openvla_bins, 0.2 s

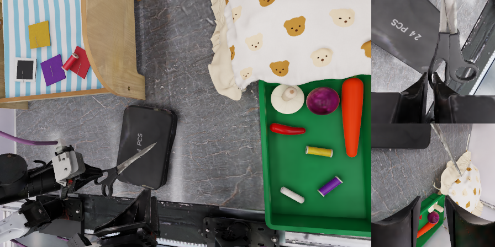R -81 158 493, -11 -72 69, -23 -66 -72, 37. L -220 122 587, 80 -12 58, 39 85 -35, 7. Camera 675, -29 0 -96

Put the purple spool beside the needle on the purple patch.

150 124 126 130 118 156 111 132 131 137 119 116 103 0
